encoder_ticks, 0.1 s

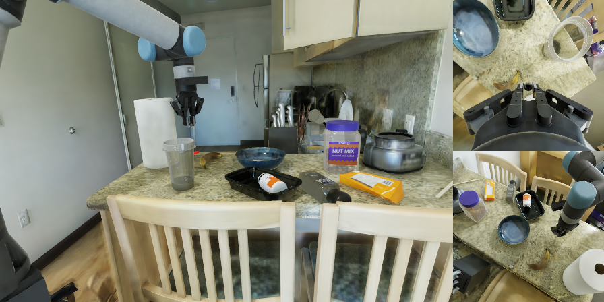R joints -191 -67 85 -108 -90 102, 651 10 197, 0 0 -100, -92 39 0, 18. Camera -104 -578 331, 84 48 -26, 49 -87 -6
-124,1285,3018,816,1022,3206,18

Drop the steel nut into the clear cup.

-186,1162,3167,789,1022,3144,0
